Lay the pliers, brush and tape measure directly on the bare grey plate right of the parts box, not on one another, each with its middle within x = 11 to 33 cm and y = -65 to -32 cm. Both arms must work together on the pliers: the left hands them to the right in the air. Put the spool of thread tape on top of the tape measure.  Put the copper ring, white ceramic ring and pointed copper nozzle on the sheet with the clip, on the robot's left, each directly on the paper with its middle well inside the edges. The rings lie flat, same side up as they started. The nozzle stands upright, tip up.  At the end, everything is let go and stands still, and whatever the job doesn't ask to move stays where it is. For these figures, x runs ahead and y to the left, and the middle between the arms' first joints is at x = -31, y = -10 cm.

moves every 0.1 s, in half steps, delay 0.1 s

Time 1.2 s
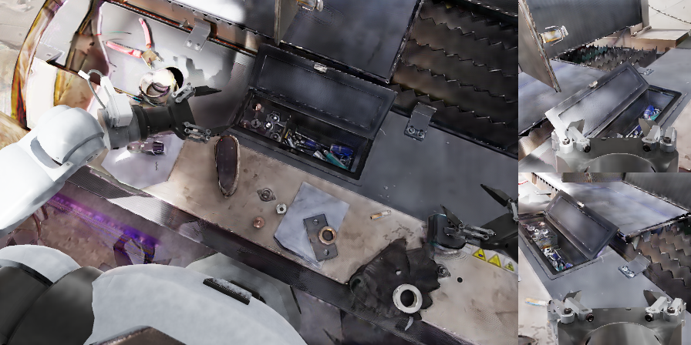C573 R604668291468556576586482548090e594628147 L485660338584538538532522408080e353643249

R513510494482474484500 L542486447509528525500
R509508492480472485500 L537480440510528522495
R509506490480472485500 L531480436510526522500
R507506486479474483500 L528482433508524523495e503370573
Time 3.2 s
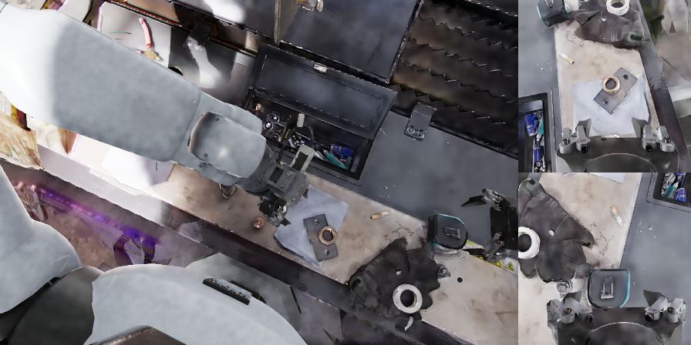C573 R604677274480598503514499599090e607576183 L524671283541590487443514419061e423543301

R499504487496494495500 L543534475494512511500
R500506491496496495500 L537528480495510509500
R500510491e490474513 L535522485498508505500
R503512492e490474511 L527520486498506505500
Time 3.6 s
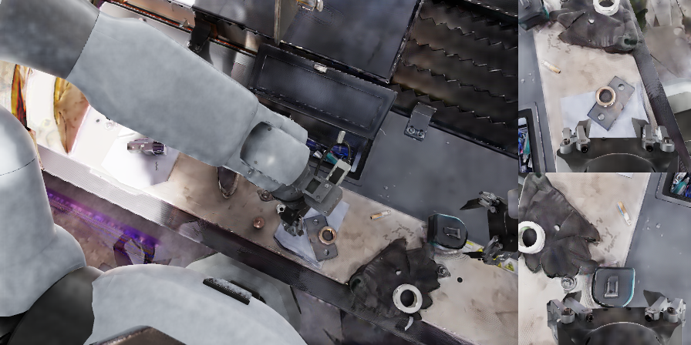C573 R604678272483599500511501599090e606572185 L531678278533592481436507424061e440545303

R506512489 L522518486498504505500e531526517
R502506495 L518514490497504503500e521526519
L518510490
Re492482508 L515508494499502503500
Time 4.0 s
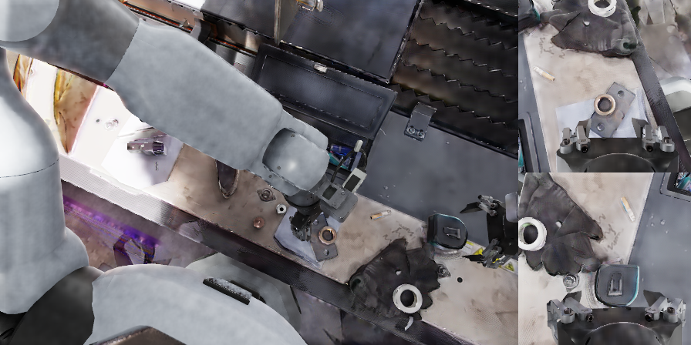C573 R605679271484599500511502599090e605569186 L535682275530593478433504426061e447549305

Re490476511 L512508493
L512506493e511518510
L512506493500502500500e508520514
L512508493
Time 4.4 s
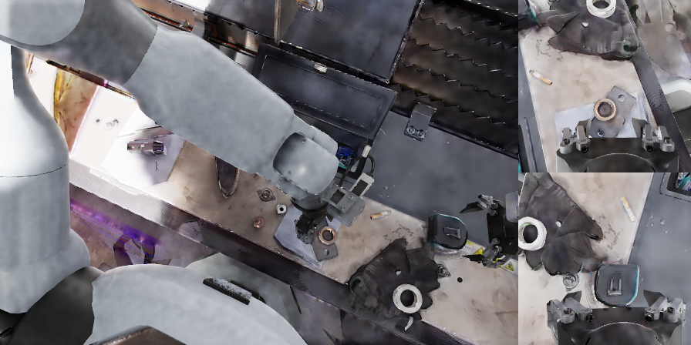C573 R605679271484599500511502599090e604567187 L537684274528593478432503427061e450551306

L511510495
Re491482510 L506506498
Re492482508
hold
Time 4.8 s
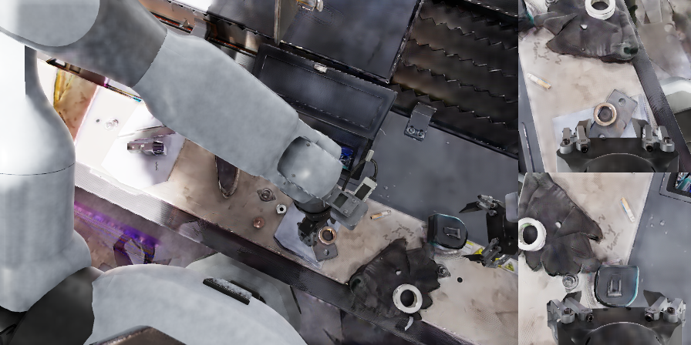C573 R605679271484599500510502599090e603566188 L538685273528593478432503427061e451553307

hold
hold
hold
hold
hold
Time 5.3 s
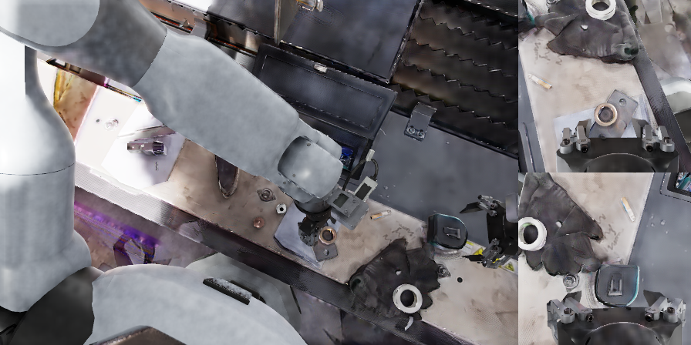C573 R605679271484599500511502599090e603565188 L538685273528593478432503427061e452553307

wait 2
R501514506 L506508504
R503526512500502500500 L511516506
R503532507 L512520503
R502528506500506500500 L507522501
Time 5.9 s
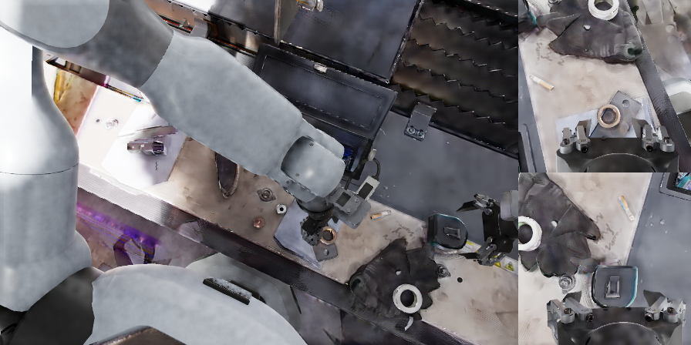C573 R605683272484599500511502599090e603565191 L540686273528593478432503427061e453555308

R502524504 L504520498e506524515
R501520502 L502518499e505526515
R501516502 L505514496
R503514501 L506514498
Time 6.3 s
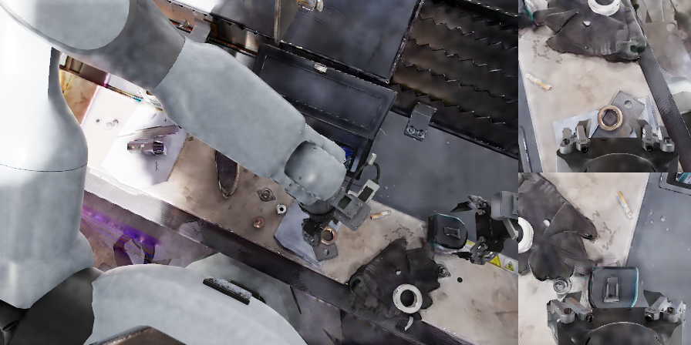C573 R605687273483599500513502599090e604567193 L541690273528593478432503427061e455558310

R503514501 L505514496
R503516501 L503516497
R503516501 L501510497500500500464
R503514501 L498506501500500500464e498512510
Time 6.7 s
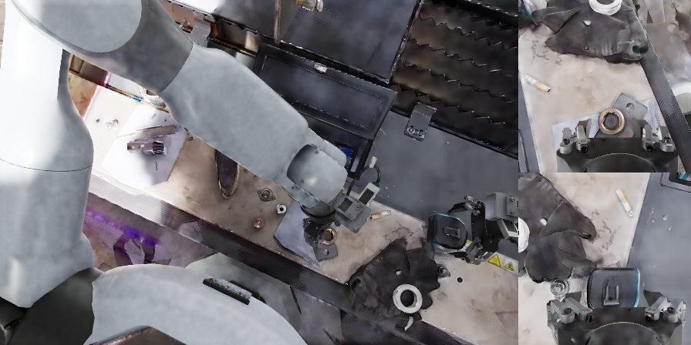C573 R604690273483599500513502599090e605567194 L542692272528593478432503427056e456560311

R503508501499500498471 L498502501500500500475e495512509
R504502500499500498471 L499502498498500501488
R504500500500500500479 L499502498500500500488
R504500500500502500489 L498502501500500500488
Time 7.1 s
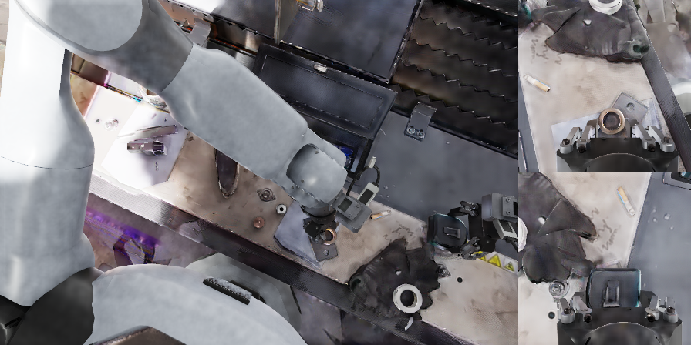C573 R604691273483599500513502599073e605568195 L542693273528593478432503427039e456562312

R504500500500502500489
R503500501499500498489 L497502497
hold
hold
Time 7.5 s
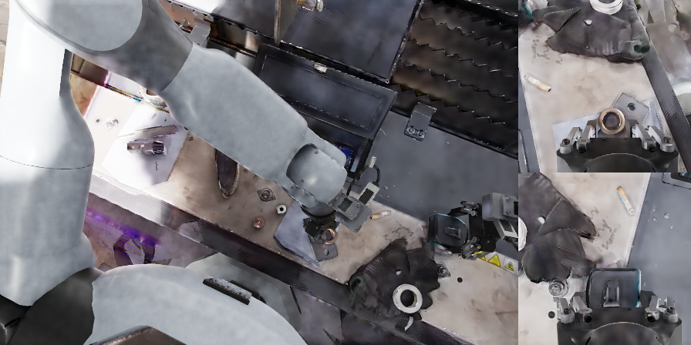C573 R604691273484599500513502599073e605568195 L542693273529593478432503427039e455561311

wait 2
R507482501 L497480499
R514464503 L497458499
R539464516503512501490 L489440509502496499490
R558474523503524501490 L475438517501492497490
R571488522502532499490 L455454522501492497490
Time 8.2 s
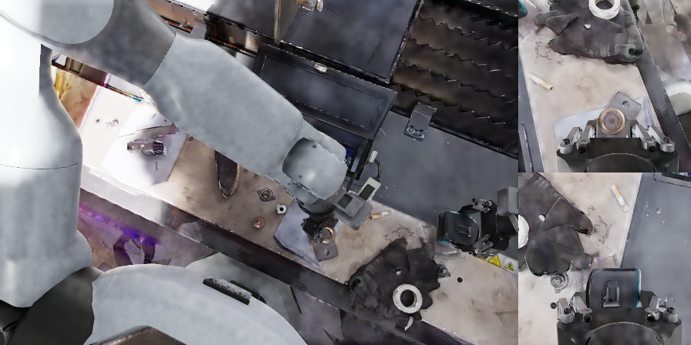C573 R611686274483599501521502598073e605567195 L538684274528593478434502425039e449556310

R571496522502534499490 L445470524502490499490e437456480
R571502522500536500490 L437484525500488500490e442458477
R572502521500538500490 L436490528502488499490
R568504521500536500490 L434496529502488499490
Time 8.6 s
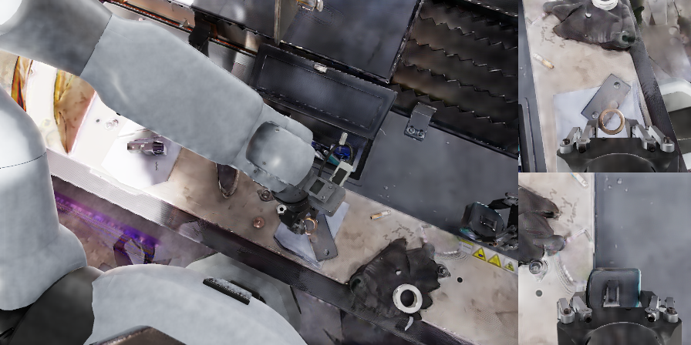C573 R624686277484599505542502591073e605569198 L527680278530593480439503421039e437550307

R563508519500532500490 L435498526500488500490
R553510516499524498490 L436498528500486500490e446468471
R546510515501520497490 L437496530502486499490e449464463
R532510514502514499490 L433496531503486501490
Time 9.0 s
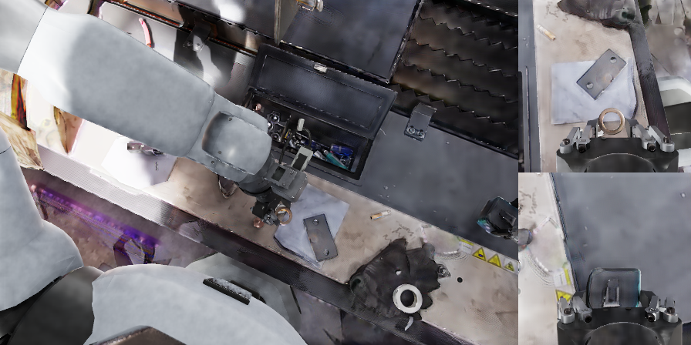C573 R635689280486599507560503580073e606572203 L514680283532593482446502416039e424547305

R526512510501510502490 L437498530502484499490
R519512509 L436498528502484499490
R517512508 L436498528502484499490e437484464
R509512507 L436498528502484499490e441484460
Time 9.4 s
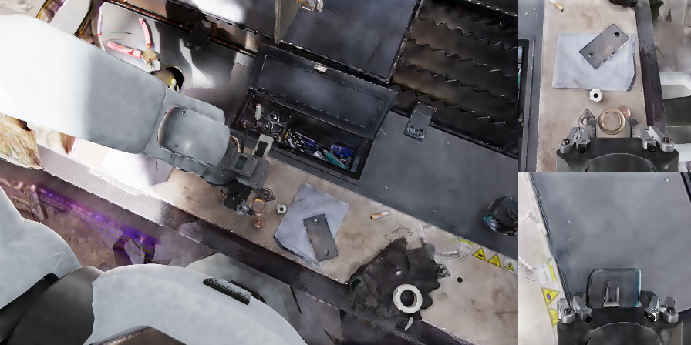C573 R640692281486599508565503576073e607574206 L500680288533593486455503411039e410545300

R505510507 L435498531502484499490
R501510506 L436498528500484500490
R501510506 L436498528500484500490
R501512506 L437496530502484499490
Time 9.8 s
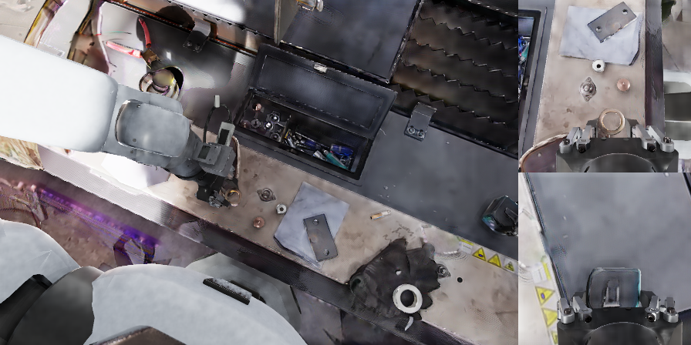C573 R642694281486599508565503576073e608576208 L486681294534593490465503406039e397544292

R501512506 L437496530501484497490e442496447
R498506505502500499514 L436496528499484498490e449492444
R498500505502500499514 L433498531500484500490
R497498503502500499511 L436498532502484499490
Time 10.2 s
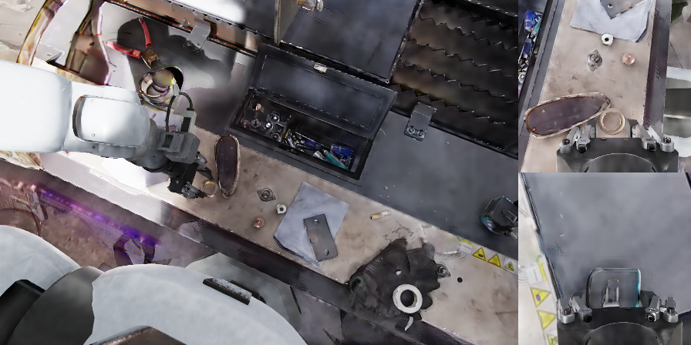C573 R642696282486599509565502576078e608577209 L472681299535593493475502403039e385544283

L437498530502484499490
L437496530502486499490
L435496531502486499490
L435498535502486499490
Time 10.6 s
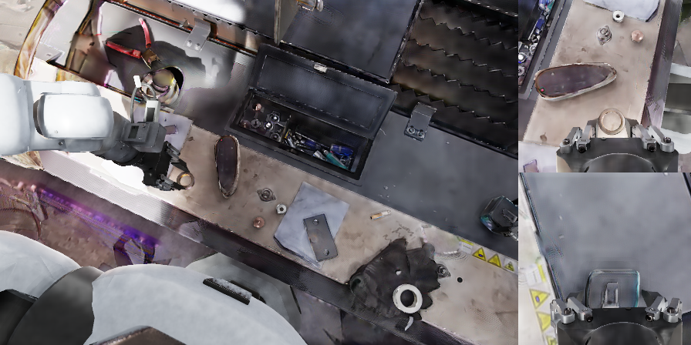C573 R642696283486599509565502576085e608576208 L459681303536593496484502401039e377544272

L434500538502486499490
L437506536502486499490e481502467
L440510533503488501490e483506475
L455516526502492499490
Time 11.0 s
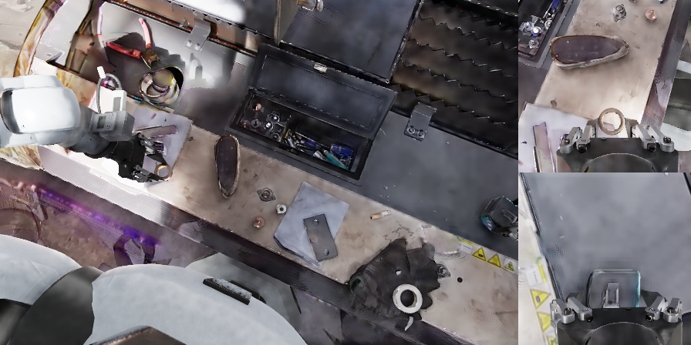C573 R642696282486599509565502576085e608576208 L446682308536593499492502400039e374543265

L464518522502492499490
L475520517502494499490
L480522515
L488520512
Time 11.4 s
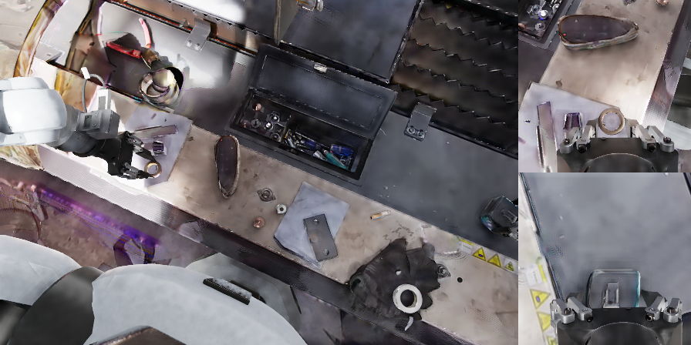C573 R642696282486599509565502576085e608576208 L439686311536593501496503400039e372545264

L491518510500496500490
L498516510
L498514510
L499512507
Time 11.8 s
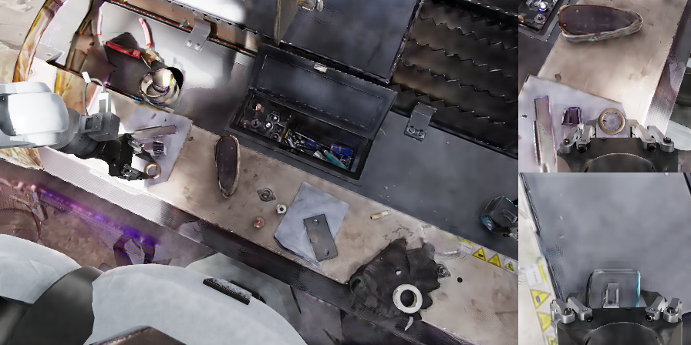C573 R642696282486599509565502576085e608576208 L438690311536593501497502400039e371547268

L498512510
L500514509
L500514509
L500506509503500501514
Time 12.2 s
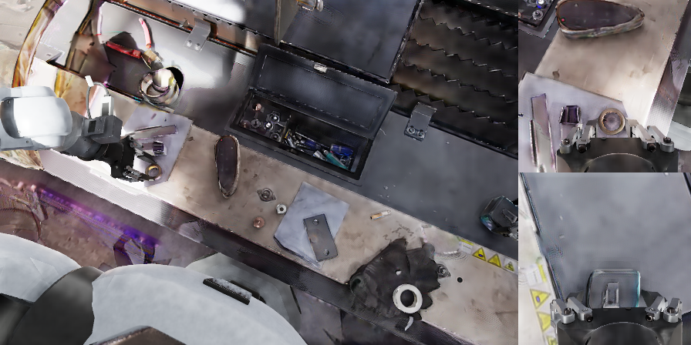C573 R642696282486599509565502576085e608576208 L438693311536593501497502400039e370549269

L500500509503500501514
L500498509502500499511
L499498507
L499498507
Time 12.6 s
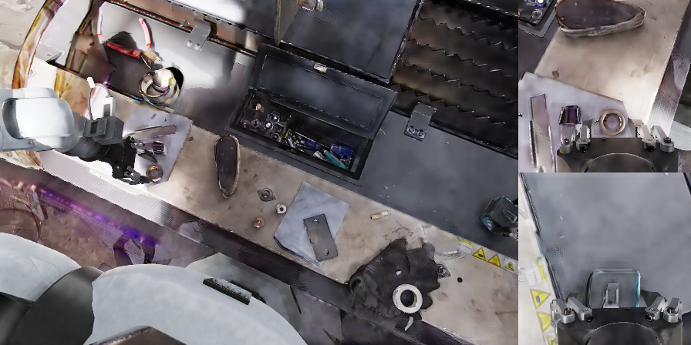C573 R642696282486599509565502576085e608576208 L438694312536593501497502400051e370550270

L501498506
L500498504
hold
hold
